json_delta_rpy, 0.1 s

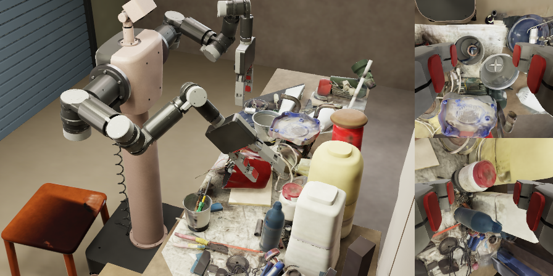R 622 -202 247, 64 17 -75, 77 -14 62, 106. L 390 278 254, -1 6 -100, 6 100 6, 100. Camera 883 -1532 1310, -29 77 -56, 94 35 0

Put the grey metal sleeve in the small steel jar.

{"right": {"position": {"x": -7.6, "y": -9.5, "z": -33.4}, "rotation": {"roll": -2.0, "pitch": 3.5, "yaw": 0.8}}}
